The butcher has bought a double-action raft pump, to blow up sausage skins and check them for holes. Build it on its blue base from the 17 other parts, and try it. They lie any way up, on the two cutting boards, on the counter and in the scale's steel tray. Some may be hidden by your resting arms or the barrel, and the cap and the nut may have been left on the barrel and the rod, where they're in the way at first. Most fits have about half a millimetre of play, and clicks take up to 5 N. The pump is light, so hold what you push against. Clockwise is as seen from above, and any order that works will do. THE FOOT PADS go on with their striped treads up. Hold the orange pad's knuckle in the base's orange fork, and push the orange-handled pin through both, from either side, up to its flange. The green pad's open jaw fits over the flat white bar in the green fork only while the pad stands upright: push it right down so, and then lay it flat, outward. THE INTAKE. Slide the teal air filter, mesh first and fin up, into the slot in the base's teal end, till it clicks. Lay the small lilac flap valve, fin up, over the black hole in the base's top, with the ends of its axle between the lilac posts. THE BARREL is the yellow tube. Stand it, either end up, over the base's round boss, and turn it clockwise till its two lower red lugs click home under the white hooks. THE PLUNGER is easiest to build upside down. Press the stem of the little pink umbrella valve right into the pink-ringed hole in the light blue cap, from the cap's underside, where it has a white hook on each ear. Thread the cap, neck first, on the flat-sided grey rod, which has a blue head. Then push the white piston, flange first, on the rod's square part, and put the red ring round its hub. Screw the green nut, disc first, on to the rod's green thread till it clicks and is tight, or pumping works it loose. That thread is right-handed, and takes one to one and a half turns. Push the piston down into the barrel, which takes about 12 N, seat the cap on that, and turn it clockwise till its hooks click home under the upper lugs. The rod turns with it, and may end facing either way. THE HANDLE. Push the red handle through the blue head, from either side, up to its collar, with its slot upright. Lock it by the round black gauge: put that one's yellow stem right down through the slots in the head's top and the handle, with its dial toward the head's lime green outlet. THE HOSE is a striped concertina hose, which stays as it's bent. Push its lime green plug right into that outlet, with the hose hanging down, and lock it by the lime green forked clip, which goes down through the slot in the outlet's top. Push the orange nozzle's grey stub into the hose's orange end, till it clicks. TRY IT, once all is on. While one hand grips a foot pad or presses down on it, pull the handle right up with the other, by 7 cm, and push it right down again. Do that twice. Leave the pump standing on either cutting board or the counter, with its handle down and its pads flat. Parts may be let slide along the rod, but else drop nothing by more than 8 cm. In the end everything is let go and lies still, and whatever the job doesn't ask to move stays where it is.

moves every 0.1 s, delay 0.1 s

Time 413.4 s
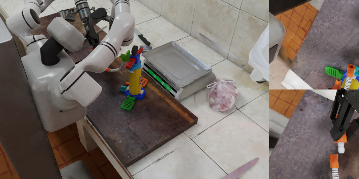C542 R474691521482598504543504590032e493621467 L458682529531569434541553574016e386644568

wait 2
R495513504
R491525506500499501500
R492520503
R494517503
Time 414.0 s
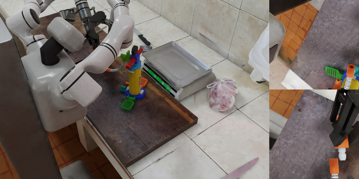C542 R473695523482598505543504590032e493623467 L458682529531569434541553574016e386644568

R494518504501499501500
R494519503
R496511501
R497508501
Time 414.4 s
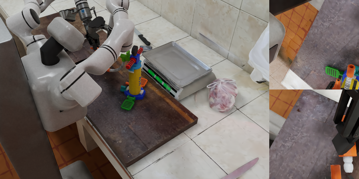C542 R470703524481598505542504591032e492628468 L458682529531569434541553574016e386644568

R498509501
R498510500
R498508500
R499505500
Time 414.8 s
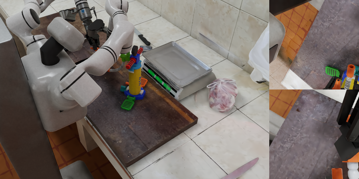C542 R470706525481598505542504591032e492630468 L458682529531569434541553574016e386644568

R499505500
R499506500
R498507500
R499505500
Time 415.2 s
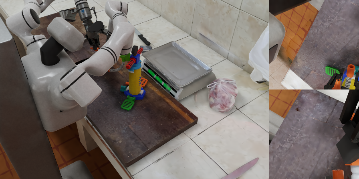C542 R469709525481598505542504591032e492631468 L458682529531569434541553574016e386644568

R499502500500500500474
R500501500500500500474
R500500500500500500485
R500500500500500500490
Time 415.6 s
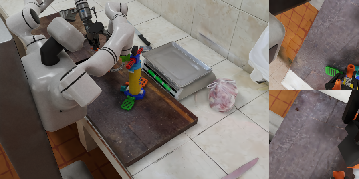C542 R469709525481598505542504591017e492632468 L458682529531569434541553574016e386644568

R500500500500500500490
R500500500500500500490
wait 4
L499515501500500501490
L498530502501500502490
L497524501
L498523500500500502490
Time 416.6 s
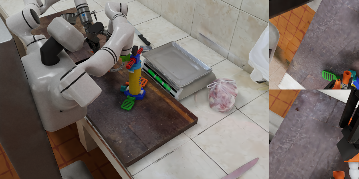C542 R469709525481598505542504591017e492632468 L458689530530570435540553575016e385646568

L498531501501500502490
L497533501501499503490
L497529500
L497530500501500502490
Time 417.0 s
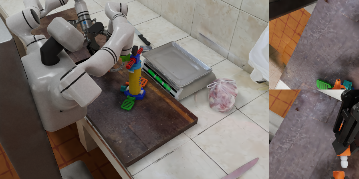C542 R469709525481598505542504591017e492632468 L457700530529571436539552576016e385651566

L498520500e503513496
L501514499e505512496
L502515498500500501490
L504512497
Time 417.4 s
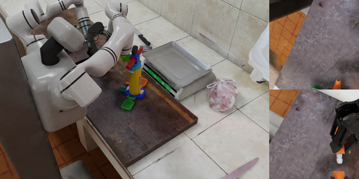C542 R469709525481598505542504591017e492632468 L457708530528573437538552577016e385655565

L508505496
L509502496
L507501497
L505501497
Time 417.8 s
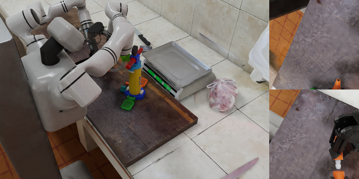C542 R469709525481598505542504591017e492632468 L459710529527573437538552577016e388657564

L505501498
L505501498
L505501497
L506501497
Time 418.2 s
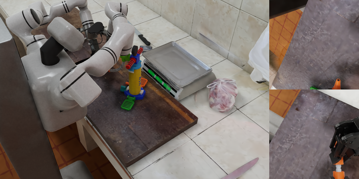C542 R469709525481598505542504591017e492632468 L461710528527573437538552577016e389657564

L506500497
L506500497
L507500497
L506500497
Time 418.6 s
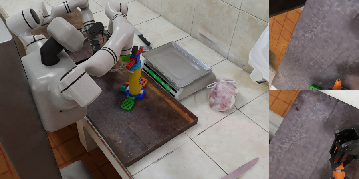C542 R469710525481598505542504591017e492632468 L463710527527573437538552577016e391657564

L505500497
L504500498
L503500498
L502499499
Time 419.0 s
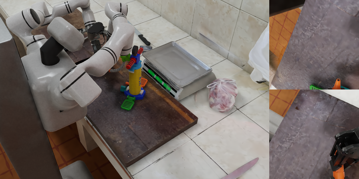C542 R469710525482598505542504591017e492632468 L464710527527573437538552577016e392657564

L502499499
L502500498
L502500498
L502499499
L502499499
L502499499
L502499499
L502499499
L502499499
L502499499
L502499499499500500514
L502499499499500500510
L501500499500500500507
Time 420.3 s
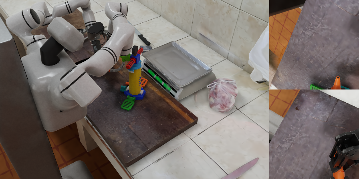C542 R469709525481598505542504591017e492632468 L464710527527573437537552576022e392657564

R503501499 L498501501
R503501499 L498501501
R502501499 L498501501
R501501499500500499514 L499501501
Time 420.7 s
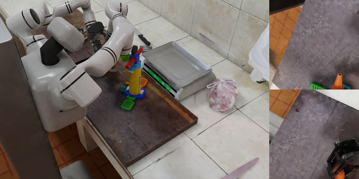C542 R469709525481598505542504591017e492632468 L465709526527573437538552576026e393657564

R501500499500500500510
R501500500500500500507
hold
hold
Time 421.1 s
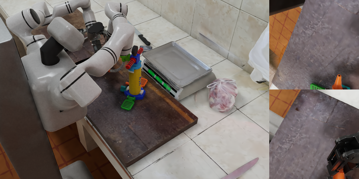C542 R469710525481598505542504591027e493632468 L464710526527573437537552577026e393657565

hold
R498486491501500501500 L496487511498498501500
R496473483503500501500 L492474521496497502500
R494477475506500503500 L496474522494495504500
R491488470508500504500 L500479516492493506500
